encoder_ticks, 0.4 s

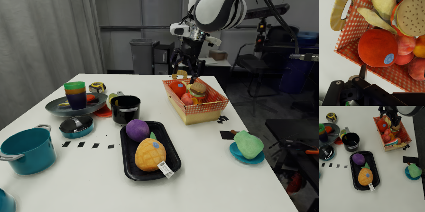R joints -31 23 -4 -120 5 155 -86, 524 -365 142, 17 -12 -98, -73 65 -21, 88. Camera 566 340 399, 7 -87 -48, -100 -8 0
1698,2312,2005,688,2104,3815,1070,88

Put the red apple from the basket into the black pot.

1641,2287,2050,653,2111,3875,938,88
